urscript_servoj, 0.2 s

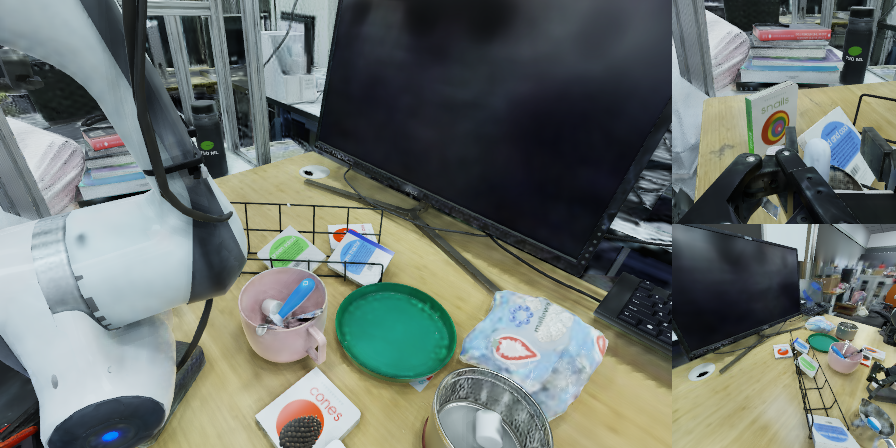R joints -7 14 1 -161 98 100 3, 337 209 134, 26 95 -16, 97 -26 1, 51. Camera 286 -305 447, 55 62 -55, 76 -65 3
servoj([-0.1235, 0.2430, 0.0141, -2.8177, 1.7075, 1.7440, 0.0474])
rq_move(107)

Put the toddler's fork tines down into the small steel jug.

servoj([-0.1521, 0.0586, -0.0041, -2.8955, 1.6404, 1.7510, 0.1649])
rq_move(108)
